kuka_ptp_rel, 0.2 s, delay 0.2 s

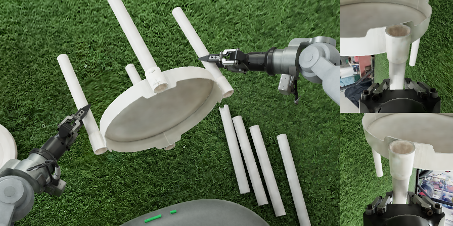R joints -28 38 -27 64 -68 39 26, 553 -208 248, 44 80 -41, 6 43 90, 28. L joints 64 -48 -5 -95 68 -18 5, 497 125 250, 67 -61 -41, -21 38 -90, 28. Camera 119 8 1248, 30 -8 -95, -26 -96 0

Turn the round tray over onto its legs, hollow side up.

R: PTP_REL {A1 -0.41, A2 -1.49, A3 0.73, A4 2.42, A5 11.32, A6 -0.70, A7 -8.03}
R: GRIP(0.0)
L: PTP_REL {A1 -0.99, A2 -1.90, A3 -1.47, A4 -0.64, A5 -6.50, A6 1.06, A7 5.05}
L: GRIP(0.0)
